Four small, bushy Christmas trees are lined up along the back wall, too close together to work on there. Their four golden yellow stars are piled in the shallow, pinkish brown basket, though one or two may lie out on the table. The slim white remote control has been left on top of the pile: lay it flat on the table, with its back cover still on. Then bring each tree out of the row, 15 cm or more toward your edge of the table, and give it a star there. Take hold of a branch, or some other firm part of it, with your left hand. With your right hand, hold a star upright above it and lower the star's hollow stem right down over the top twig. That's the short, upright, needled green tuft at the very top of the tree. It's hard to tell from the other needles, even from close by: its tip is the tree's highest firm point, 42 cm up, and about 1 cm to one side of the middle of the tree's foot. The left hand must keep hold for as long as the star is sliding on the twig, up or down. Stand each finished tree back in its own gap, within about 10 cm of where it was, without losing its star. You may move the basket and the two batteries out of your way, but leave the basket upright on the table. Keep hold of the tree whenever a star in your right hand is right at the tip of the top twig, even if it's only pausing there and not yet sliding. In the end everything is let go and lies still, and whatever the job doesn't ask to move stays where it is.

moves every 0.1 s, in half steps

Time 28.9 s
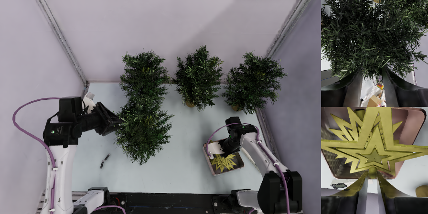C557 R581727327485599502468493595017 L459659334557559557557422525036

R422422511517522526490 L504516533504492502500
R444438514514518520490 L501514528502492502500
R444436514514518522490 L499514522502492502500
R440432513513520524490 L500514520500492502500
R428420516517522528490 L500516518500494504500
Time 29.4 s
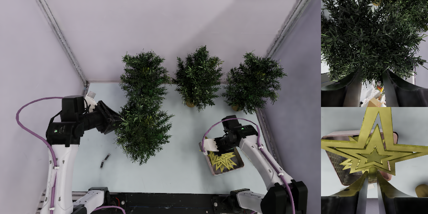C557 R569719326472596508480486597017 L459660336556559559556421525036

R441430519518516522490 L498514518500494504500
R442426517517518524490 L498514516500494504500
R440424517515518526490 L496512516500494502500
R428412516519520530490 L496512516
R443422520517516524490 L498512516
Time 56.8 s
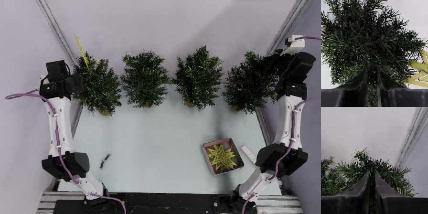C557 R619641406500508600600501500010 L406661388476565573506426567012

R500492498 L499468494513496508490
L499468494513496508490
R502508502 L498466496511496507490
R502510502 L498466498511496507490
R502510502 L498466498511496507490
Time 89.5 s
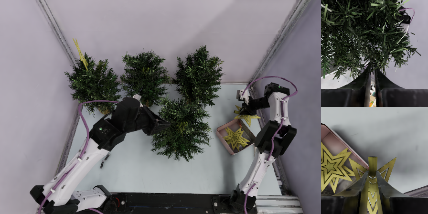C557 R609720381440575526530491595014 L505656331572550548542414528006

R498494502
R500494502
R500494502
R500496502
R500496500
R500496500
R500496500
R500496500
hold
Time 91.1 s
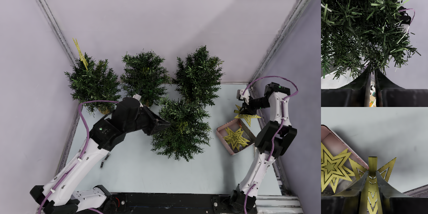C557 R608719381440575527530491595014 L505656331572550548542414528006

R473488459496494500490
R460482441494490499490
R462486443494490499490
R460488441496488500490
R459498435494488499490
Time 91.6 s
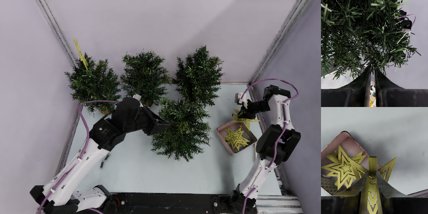C557 R602715370438575523526492596014 L505656331572550548542414528006

R453508420490488501490
R463506439492490501490
R462504441496490500490
R465508440496490500490
R457514421494488501490
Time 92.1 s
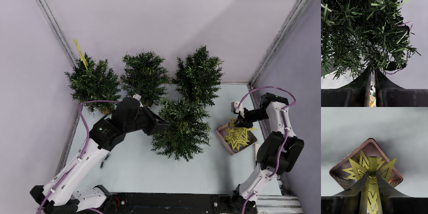C557 R593714356436575516520496598014 L505656331572550548542414528006

R465508440496488500490
R465508440498488500490
R465512438500488502490
R457518421498488502490
R465512438498490502490
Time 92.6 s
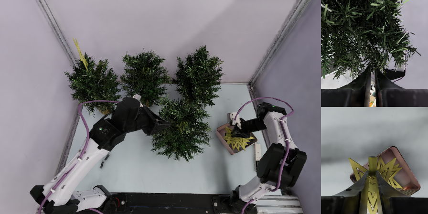C557 R586714342435575512514496599014 L505656331572550548542414528006

R462510441502490504490
R458516441502488504490
R452524426499486506490
R458518441499488506490
R460522445499488506490
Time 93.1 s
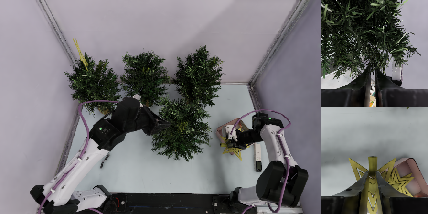C557 R578715330433574510507492599014 L505656331572550548542414528006

R458532445499488506490
R449542432497484508490
R460534449497488506490
R466542460498488504490
R468558464498488504490
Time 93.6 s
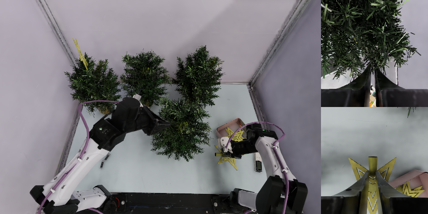C557 R570720319431572506499490599014 L505656331572550548542414528006

R468568462496486502490
R475574471496488500490
R485568488498492498490
R492562497
R498558502
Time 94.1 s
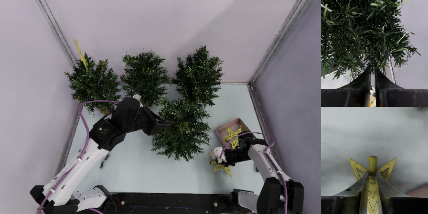C557 R566731314431572502492489599014 L505656331572550548542414528006

R500554502494500499490
R500552500490500499490
R500542496490500499490
R500538496490500499490
R501536494490500499490
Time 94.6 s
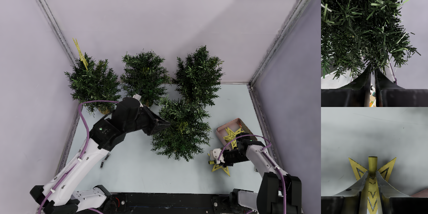C557 R566737315431572504491486599014 L505656331572550548542414528006

R501538490488500501490
R499540488488500501490
R499532488488500501490
R499530488488502501490
R499528490488502501490
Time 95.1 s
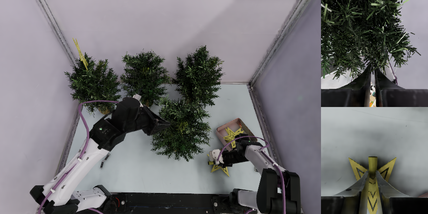C557 R566740315431572504491486599014 L505656331572550548542414528006

R499528488488502501490
R500524486486500500490
R500520486486500500490
R500518486486500500490
R500518486486502500490
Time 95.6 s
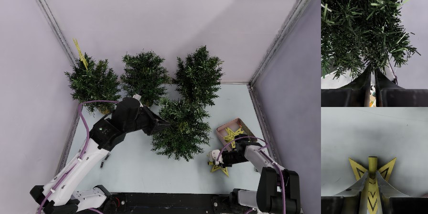C557 R566741315431572503491487599014 L505656331572550548542414528006

R500518486488502501490
R499514488490500499490
R499510492492500499490
R501508492494500499490
R501508492494500499490
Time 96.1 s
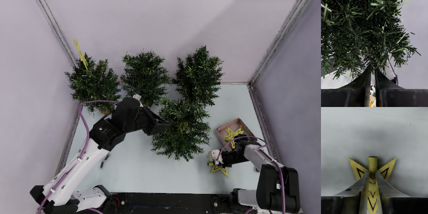C557 R566742315431572501491489599014 L505656331572550548542414528006

R501508492
R501508492
R501508492
R501508492
R501508492
R501508492
R501508492
R501508492
R501508492494500499518
R501508492494500499518
R501508492494500499516
R502508482490500497500
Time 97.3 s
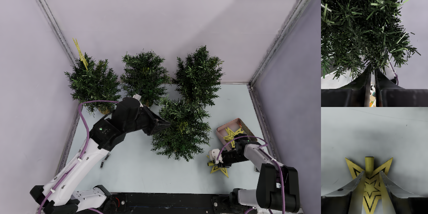C557 R566742316430571503491487599029 L505656331572550548542414528006

R502508480490500497500
R502510480490500497500
R502510480490500497500
R506506481490500497500
R510502481490500497500
R526484481490500497500
R542466481490500497500
R558450486489506495500
R562436501493510493500
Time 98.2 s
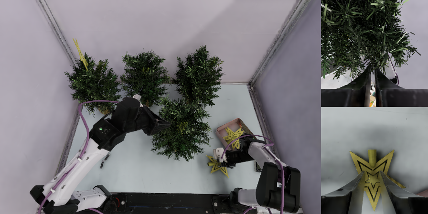C557 R571738316429571503495491600029 L505656331572550548542414528006

R552440506489520493500
R538448506483528492500
R527456507479538492500
R525456513477548489500
R526456517477556487500
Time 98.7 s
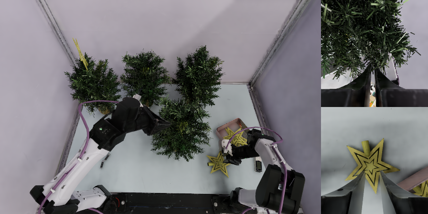C557 R576731318432573509514501599029 L505656331572550548542414528006

R528456521475558487500
R527458525477560487500
R529458527479562488500
R525458527481562486500
R525456527481560486500
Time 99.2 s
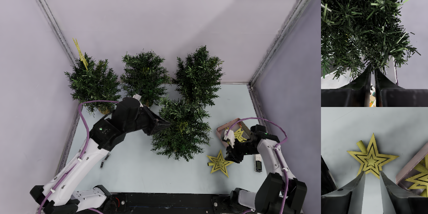C557 R578725320439577519546515587029 L505656331572550548542414528006

R523456529483560486500
R523458529483562488500
R519460524483562488500
R517460526485564486500
R515460526487564486500
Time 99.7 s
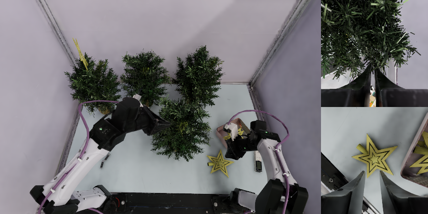C557 R579721322449583524572526564029 L505656331572550548542414528006

R515460526489564487500
R515462526489564489500
R515464528491566489500
R511466527491566489500
R509466527493566489500
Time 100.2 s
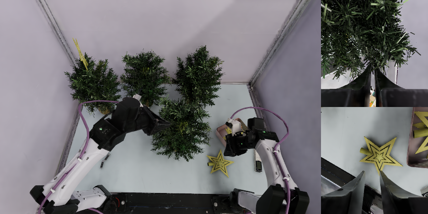C557 R578719322460588526590531532029 L505656331572550548542414528006

R507466527493566487500
R509468527495566487500
R507472525495566487500
R507474525497568488500
R507476525497568488500
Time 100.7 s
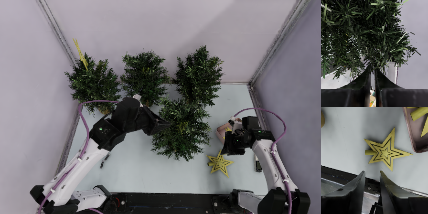C557 R575718322472593525595530496029 L505656331572550548542414528006

R507480525499568488500
R507484523499568488500
R508486521499568488500
R508492517499568488500
R509496513498568486500
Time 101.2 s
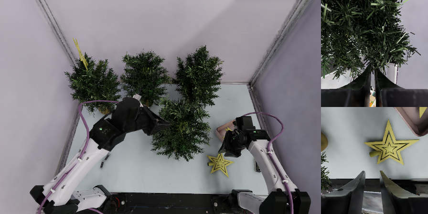C557 R573719322484596523589525461029 L505656331572550548542414528006

R509502507496568485500
R508510503494568485500
R511516495492568485500
R511520491490568485500
R511522489490568483500
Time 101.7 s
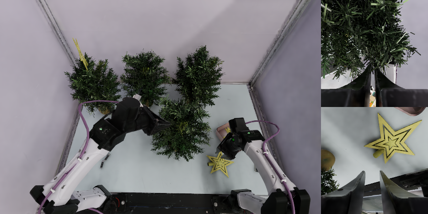C557 R570721320494598519570518431029 L505656331572550548542414528006

R511524489490568483500
R512526487488568481500
R512528487488570481500
R510528487490566481500
R509524489492562481500
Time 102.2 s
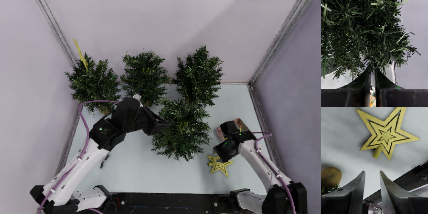C557 R567727317504599509543507410029 L505656331572550548542414528005

R511518491496552481500
R513514495498546484500
R515512496498540484500
R515512496498536484500
R515512496498530484500
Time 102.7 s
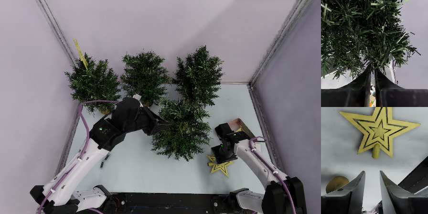C557 R565730316507600504521502402029 L505656331572550548542414528005

R517510494498526484500
R517508494498524484500
R521504496500518486500
R523502497502512486500
R525500497502508486500
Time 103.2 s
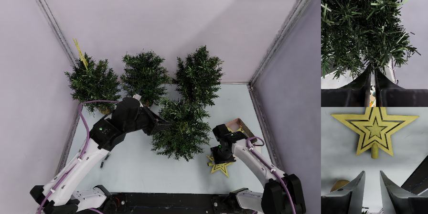C557 R564731315509600501511500401029 L505656331572550548542414528005

R524500499502504486500
R522498499502504486500
R520498500501502488500
R516498500503502490500
R510498501503500494500
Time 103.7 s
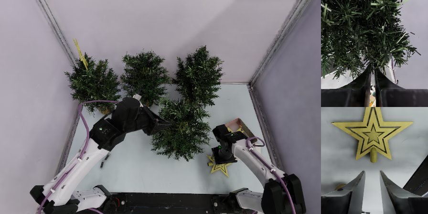C557 R566731315514599500509499400029 L505656331572550548542414528005

R506498501
hold
hold
hold
hold
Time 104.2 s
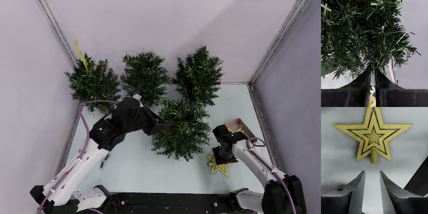C557 R567731315515599501509500400029 L505656331572550548542414528005

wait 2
R492510499499500506500
R488518499501500510500
R480538498502498520500
R473548505505500529500
R471544511507498531500
